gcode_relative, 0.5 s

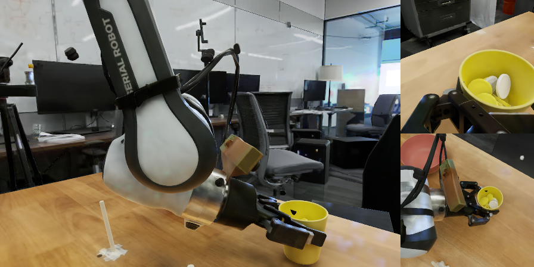R 668 -141 54, 77 -52 -37, -56 -83 0, 73. Camera 253 -354 280, 64 76 -14, 76 -65 -2

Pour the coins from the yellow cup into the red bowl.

G91 G1 X3.1 Y39.8 Z59.6 A-8.7 B3.1 C8.0 S33.1
